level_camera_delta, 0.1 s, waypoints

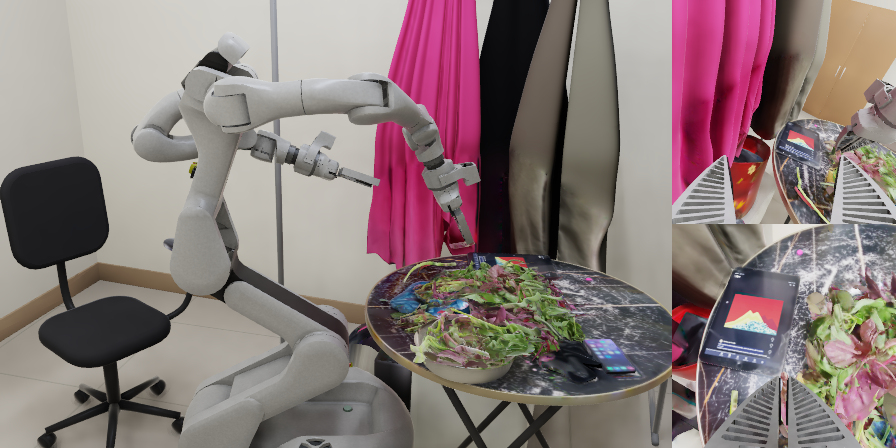R 367 728 1878, 42 90 5, 10 1 -100, 7. L 109 623 2063, 94 34 0, 11 -32 -94, 118. Base. Camera 852, 0 34 94, 100 0 0

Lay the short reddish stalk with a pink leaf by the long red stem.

R493505523500486500499 L500500500 B500500501
